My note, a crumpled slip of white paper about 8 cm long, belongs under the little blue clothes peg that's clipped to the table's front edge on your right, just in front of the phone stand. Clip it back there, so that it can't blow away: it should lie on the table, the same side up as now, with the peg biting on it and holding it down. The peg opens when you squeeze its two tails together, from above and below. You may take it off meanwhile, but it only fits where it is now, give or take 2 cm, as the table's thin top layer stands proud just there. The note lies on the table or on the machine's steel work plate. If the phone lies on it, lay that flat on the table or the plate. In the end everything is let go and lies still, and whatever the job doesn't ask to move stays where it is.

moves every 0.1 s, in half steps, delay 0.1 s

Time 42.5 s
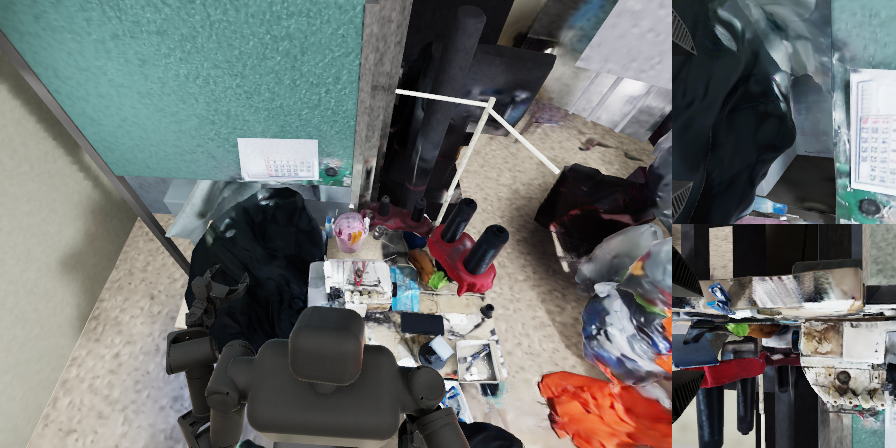C556 R564802283511500599500400500060e573721204 L417764381530526592595500469095e417787257

done
